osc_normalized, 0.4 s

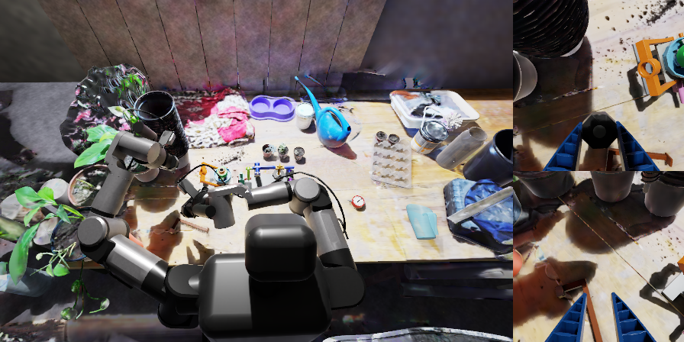R 343 275 183, 37 57 -73, 78 -62 -8, 25. L 482 349 229, 34 -9 -94, -25 -97 0, 32. Camera -89 27 1154, 51 -2 -86, -3 -100 1

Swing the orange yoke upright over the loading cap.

[0.481, -0.275, -0.272, -0.263, -0.624, 0.133, 0.48, 0.000, 0.000, 0.000, 0.000, 0.000, 0.000, 1.00]
